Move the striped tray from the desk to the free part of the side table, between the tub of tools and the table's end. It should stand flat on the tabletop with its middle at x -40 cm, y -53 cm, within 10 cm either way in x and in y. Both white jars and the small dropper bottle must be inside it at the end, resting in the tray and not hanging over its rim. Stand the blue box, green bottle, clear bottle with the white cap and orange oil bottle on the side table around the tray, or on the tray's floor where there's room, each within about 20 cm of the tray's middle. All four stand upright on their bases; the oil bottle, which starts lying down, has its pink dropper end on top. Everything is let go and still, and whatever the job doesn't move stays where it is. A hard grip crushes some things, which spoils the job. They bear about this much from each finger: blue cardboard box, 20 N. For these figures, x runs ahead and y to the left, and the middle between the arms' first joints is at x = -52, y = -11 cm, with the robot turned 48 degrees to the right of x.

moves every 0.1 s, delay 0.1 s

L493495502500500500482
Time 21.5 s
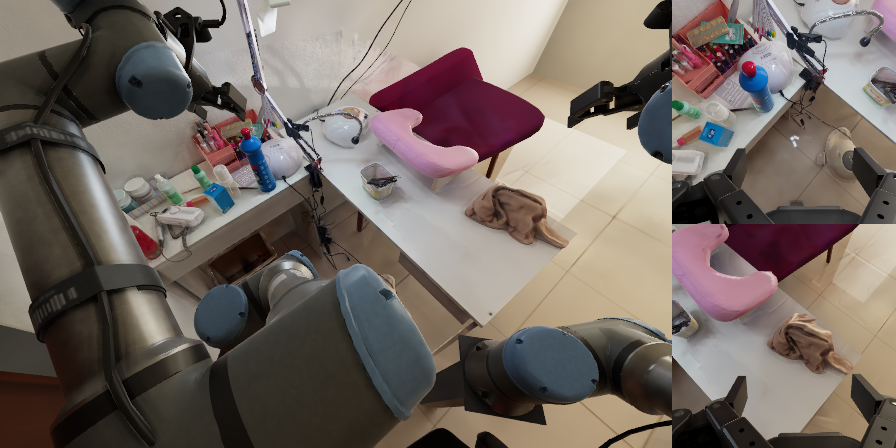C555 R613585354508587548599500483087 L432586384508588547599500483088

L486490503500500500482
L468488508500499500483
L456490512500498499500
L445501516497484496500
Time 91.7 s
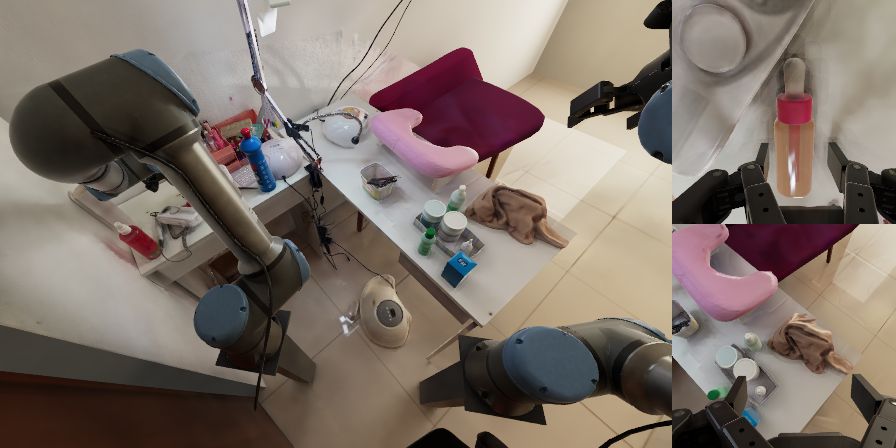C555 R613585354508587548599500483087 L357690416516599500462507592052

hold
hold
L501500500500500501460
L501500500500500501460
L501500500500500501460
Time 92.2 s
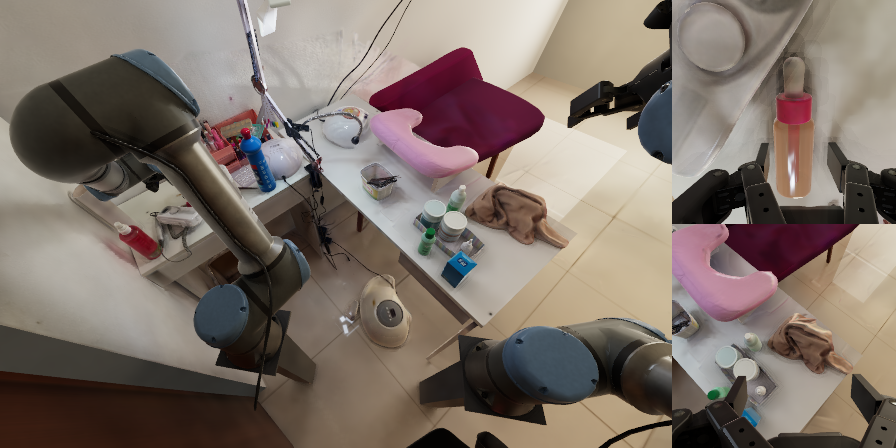C555 R613585354508587548599500483087 L357690416516599499462507592043

L499499501500500500465
L499499501500500500468
L499499500500500500468
L500500499500500500468
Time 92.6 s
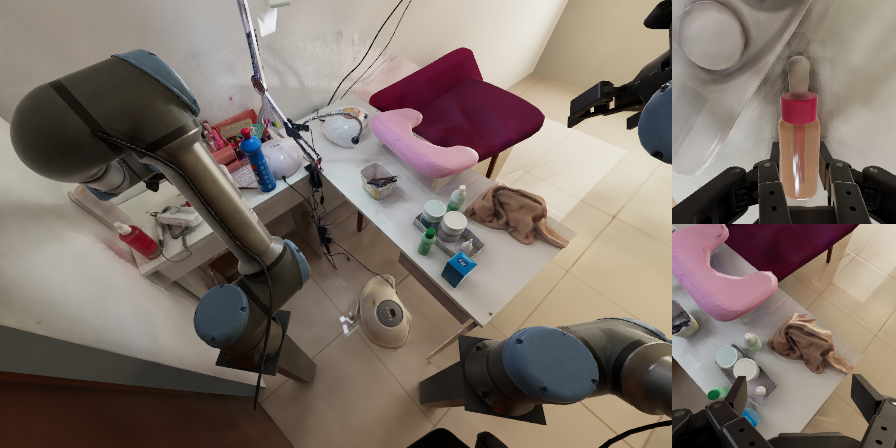C555 R613585354508587548599500483087 L357690416515599499462507592032

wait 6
L499492500
L498484500
L496469501
L495460501
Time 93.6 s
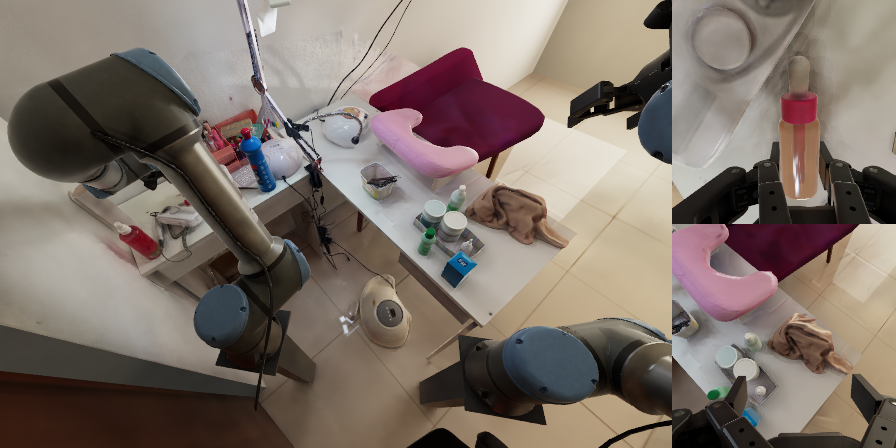C555 R613585354508587548599500483087 L357685416516599499462507592032

L496453501
L498454500
L500465500
L500476500
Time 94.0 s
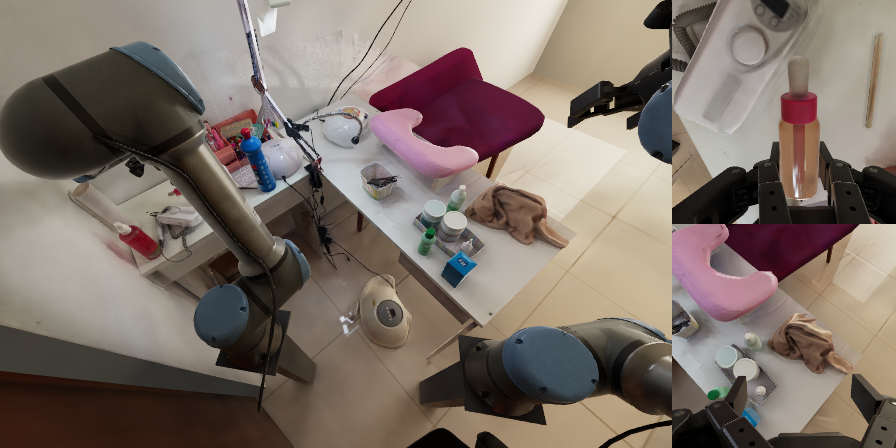C555 R613585354508587548599500483087 L356669416516599499462507592032

L500490500
L499495501
hold
hold
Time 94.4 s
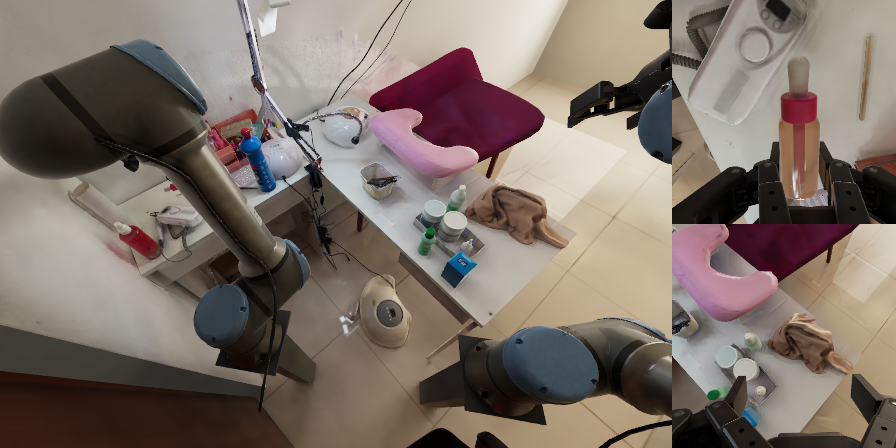C555 R613585354508587548599500483087 L356666416515599499462507592032

hold
hold
L504493498
L508485496
L522472490
